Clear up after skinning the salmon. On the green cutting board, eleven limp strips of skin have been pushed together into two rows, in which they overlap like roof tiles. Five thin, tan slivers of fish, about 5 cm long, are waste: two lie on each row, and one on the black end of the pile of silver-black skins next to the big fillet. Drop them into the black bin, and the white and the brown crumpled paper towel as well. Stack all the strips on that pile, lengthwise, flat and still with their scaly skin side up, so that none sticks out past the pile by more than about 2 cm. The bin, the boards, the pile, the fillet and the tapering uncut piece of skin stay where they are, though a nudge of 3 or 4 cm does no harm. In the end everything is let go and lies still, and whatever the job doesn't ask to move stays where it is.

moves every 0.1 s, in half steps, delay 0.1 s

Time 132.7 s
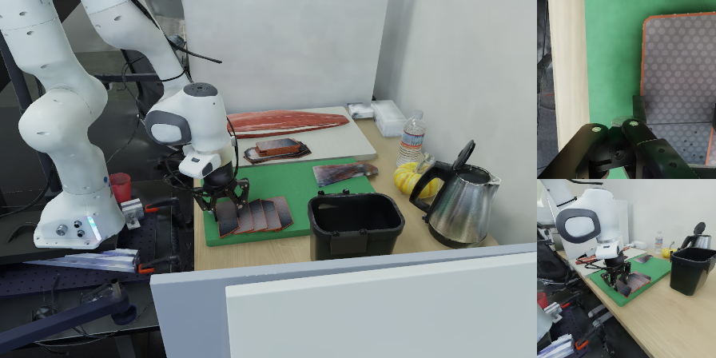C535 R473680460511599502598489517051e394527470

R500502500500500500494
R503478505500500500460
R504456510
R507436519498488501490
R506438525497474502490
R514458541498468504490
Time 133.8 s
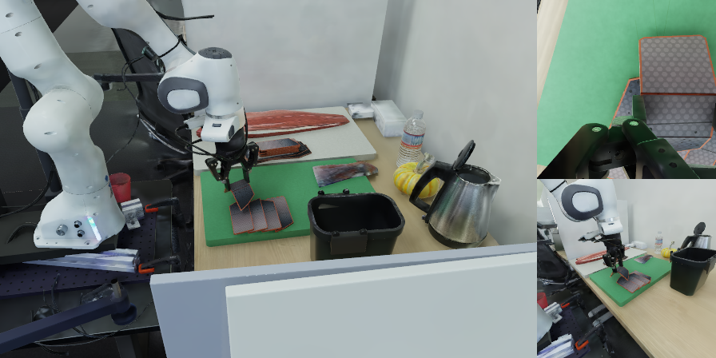C535 R479665477509600503584491553051e383527471

R528490563497468502490
R525492562498466501490
R523492563498466501490
R525490562499468503490
R526490564497468502490
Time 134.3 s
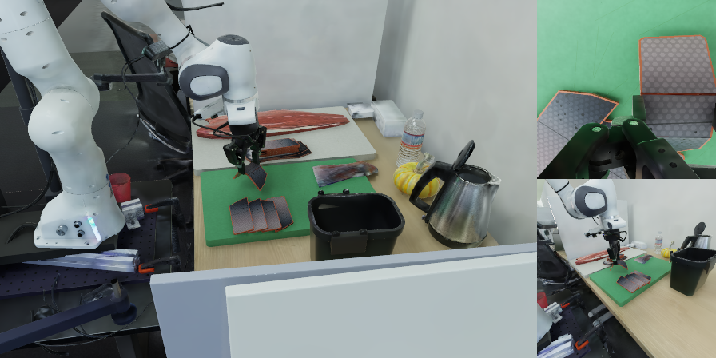C535 R486663494506600504564493577051e391527473

R526490564497468502490
R527492561497468502490
R527492561498468504490
R528490563497468502490
R526490564497468502490
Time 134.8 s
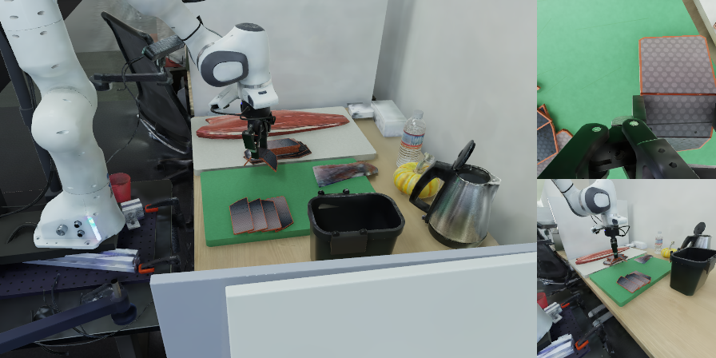C535 R493661511504600503537496593051e399529475

R525490562498468501490
R525490562498468501490
R528490563497468502490
R526492564497468502490
R528490563497468502490
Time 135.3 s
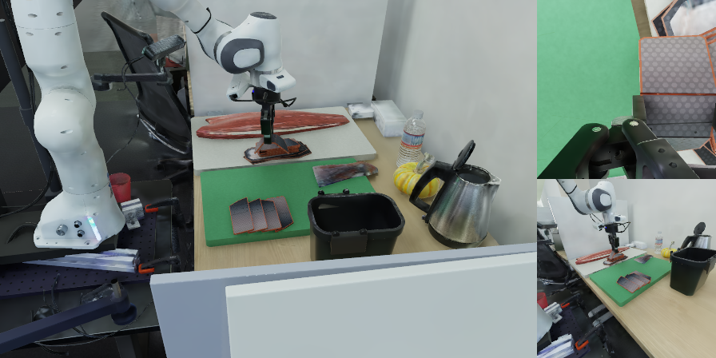C535 R500659527502600502507498600051e409531479

R527490561497468502490
R521506553497466502490
R518522543497464502490
R510520520498480501490
R505520508500494500490
